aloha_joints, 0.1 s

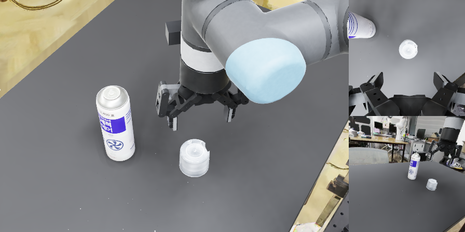R joints -207 -94 128 -124 -90 13, 416 -62 184, 1 0 -100, -65 -76 -1, 85. Camera 157 344 800, 38 -49 -78, -79 -61 0
[-3.616, -1.641, 2.226, -2.161, -1.564, 0.234, 1.00]

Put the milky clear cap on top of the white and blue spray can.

[-3.632, -1.419, 2.270, -2.419, -1.568, 0.219, 1.00]
